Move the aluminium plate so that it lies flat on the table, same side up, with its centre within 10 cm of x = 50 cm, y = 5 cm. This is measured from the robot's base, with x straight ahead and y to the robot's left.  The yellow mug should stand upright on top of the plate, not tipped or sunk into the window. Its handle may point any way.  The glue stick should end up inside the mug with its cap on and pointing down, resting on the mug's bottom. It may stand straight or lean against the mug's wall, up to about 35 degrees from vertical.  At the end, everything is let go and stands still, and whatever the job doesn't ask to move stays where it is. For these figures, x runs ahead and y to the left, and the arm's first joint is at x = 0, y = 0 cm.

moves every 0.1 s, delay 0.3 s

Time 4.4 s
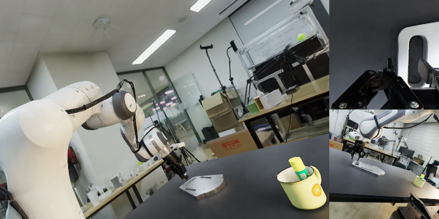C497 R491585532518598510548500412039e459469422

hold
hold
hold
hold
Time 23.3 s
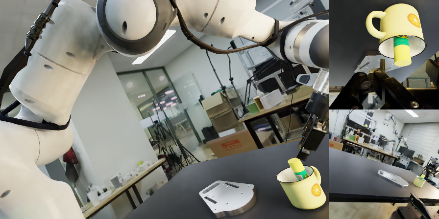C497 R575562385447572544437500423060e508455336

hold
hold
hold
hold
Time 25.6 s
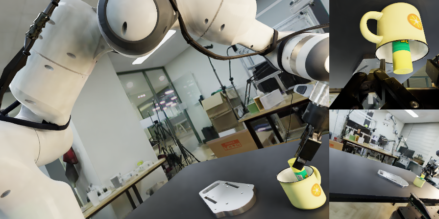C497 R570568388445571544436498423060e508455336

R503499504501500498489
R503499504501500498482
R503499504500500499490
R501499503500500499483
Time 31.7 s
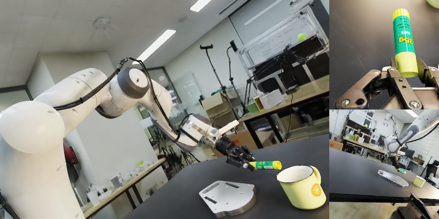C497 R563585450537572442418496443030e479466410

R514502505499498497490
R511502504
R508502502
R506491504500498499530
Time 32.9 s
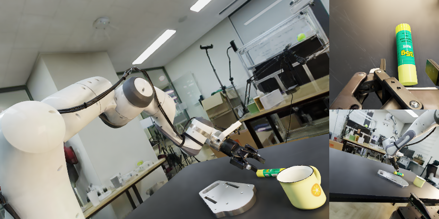C497 R570583450541572444418502443060e480469410

R456464401528497524487
R451466397529497524492
R450470400530497523486
R453472407530497521492
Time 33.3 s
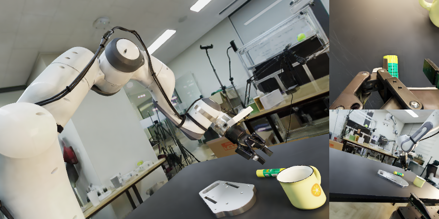C497 R573574431530586459417502444052e485443395

R459480420525497515491
R466489431519497510500
R471501455512497505500
R475509477508496502500
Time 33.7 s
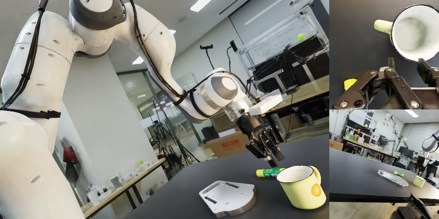C497 R566568400506599486417497445036e488424368

R480507495505496500500
R484503504504497499500
R488499505503498499500
R490497503502498498500
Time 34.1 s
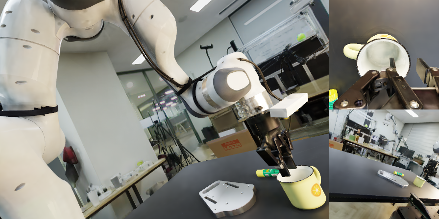C497 R561569384499600497417497444034e487420354

R491497501502498498500
R491497500502498498500
R491497499
R493495498
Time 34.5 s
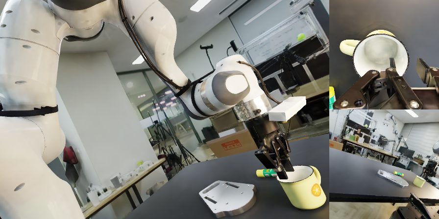C497 R560570385499600498418498443034e488420353

R496494498
R499495498
R500497499
hold
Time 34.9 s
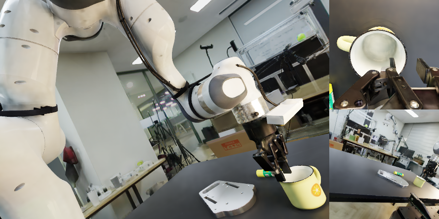C497 R558570385500600500418500442034e487419353

hold
R501502501
R501502501
R501502501
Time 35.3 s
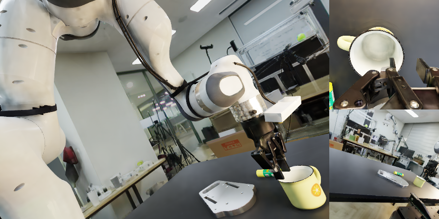C497 R557569385500600500418500442034e485418353

R501502501
R501502501
R501502501
R501502500
R501502500
R501502500
R501502501
R502501501
R502501501
R503500501
R503500501
R502500501
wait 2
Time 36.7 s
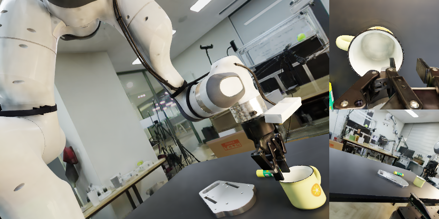C497 R557569385500600500418500442034e486418353

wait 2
R500508499
R501515498
R502522498
R503527497
R504526497
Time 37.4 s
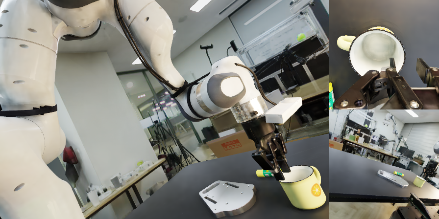C497 R558570385500600500418500442034e487419353

R504524497
R504516497
R504509498
R504503498498499498490
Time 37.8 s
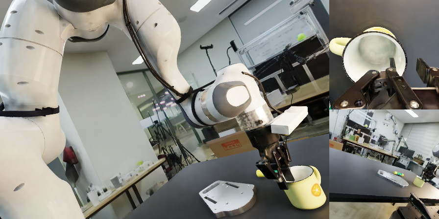C497 R557577385499600502418500443034e491423353

R504500498498499498490
R503500498498499498484
R502500498498500499492
R500500499498500499484
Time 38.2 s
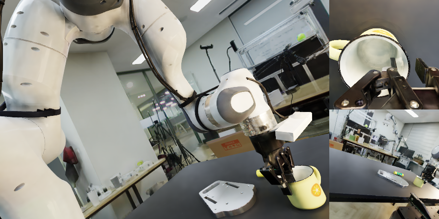C497 R557580385499600502418500443027e492425353

R500500499499500500491
R500500499500500500487
R499500499500501500493
R499488499500501500493
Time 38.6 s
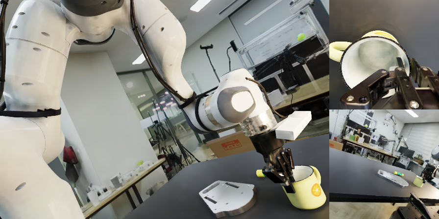C497 R558580384500600500419500442010e492425354

R499475499500500500493
R498468499
R496463499
R494468499
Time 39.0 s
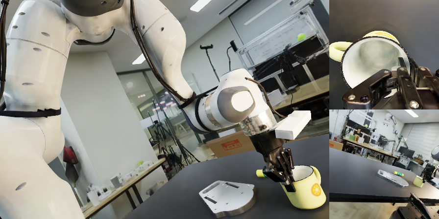C497 R559579385500600500418500442007e492425355

R492475498
R490482498
R490487498
R492490498
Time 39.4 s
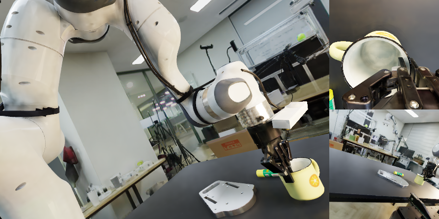C497 R561573385502600499419501442007e489422354

R495492499
R498495500
hold
hold
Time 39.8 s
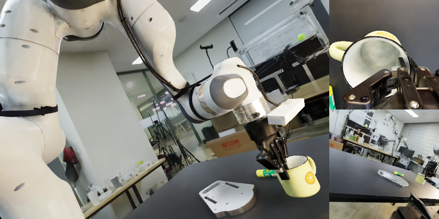C497 R558570384500600500418500443007e487420353

R501502501
R502502500
R502502500
R502502500
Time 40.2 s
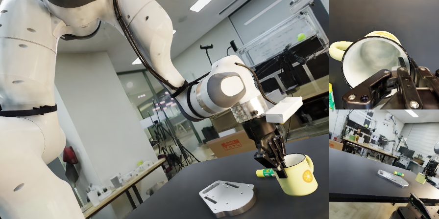C497 R558569384500600500419500442007e486419353

R502502500
R502502500
R502502500
R502502500
R502502500
R502502500
R502502500
R502502500
R502501501
R503501501
R503500501
R502500501
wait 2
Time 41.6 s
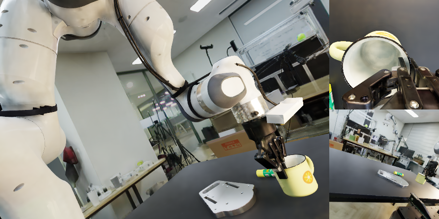C497 R558570384500600500419500442007e486419353

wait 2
R492496510
R484492520
R467491541
R451490558
R438491569
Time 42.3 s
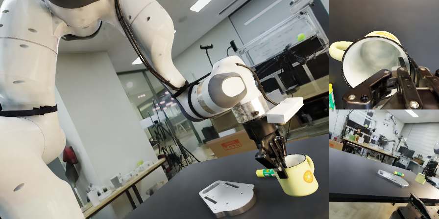C497 R558570386500600500419500441007e486419354

R432491573
R431493571
R433495567
R437498563500503498493
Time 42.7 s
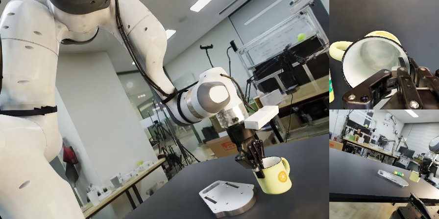C497 R547570403499600500420499441007e484418360

R440501560500502498493
R451503549500502498493
R460507540
R476512524
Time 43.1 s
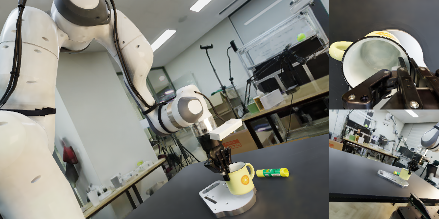C497 R527570426498600500419498441007e478417371

R488517512
R498514503
R503510500
R504505500
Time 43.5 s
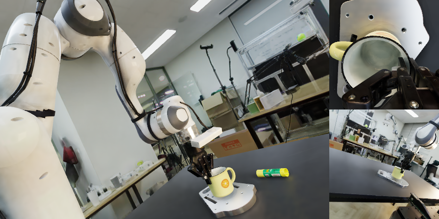C497 R514572439498600500419498441007e475418378

R502504500
R501492500499501498538
R500479501499501498538
R508461500502501500536
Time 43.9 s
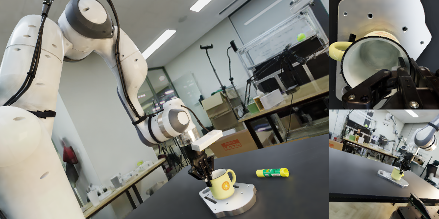C497 R514574439498600500419499442007e475419379

R515444498504501503527
R538449492510500509518
R560461487516499513509
R576485484521499516500
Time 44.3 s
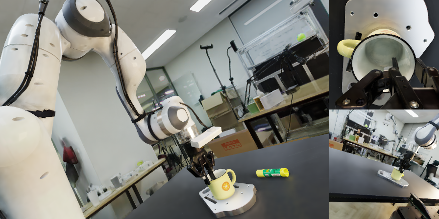C497 R516569441499600502418501442031e475417377

R582506487524499519500
R582526496526499521508
R581537506529498522508
R579545513530498522510
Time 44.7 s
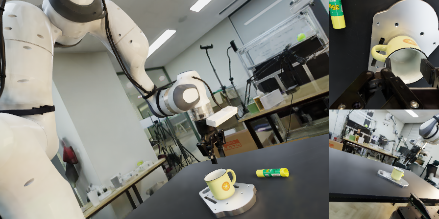C497 R538556436488597520418501443045e482418363

R577547517531499522505
R557537518524500516505
R551536518520500512500
R546535518517500510500
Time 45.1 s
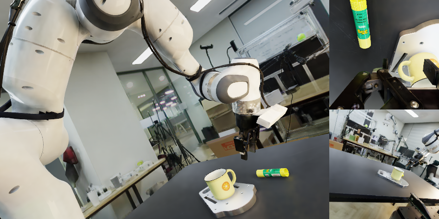C497 R559565432472588539418499443055e499435353

R535530518513499508500
R527529516509499505500
R515521514506499503500
R507512512504499502500
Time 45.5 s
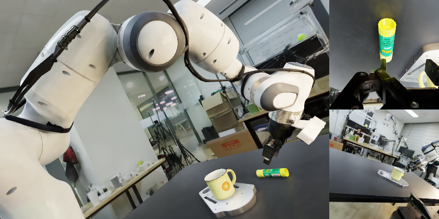C497 R574576433462576553418499443058e510461349

R503503509503498501500
R501498506502498501500
R499497504
R498498504
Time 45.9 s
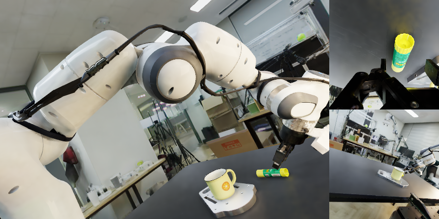C497 R579583436461572557417500444058e512474352

R497500503
R498501503
R498501502
hold
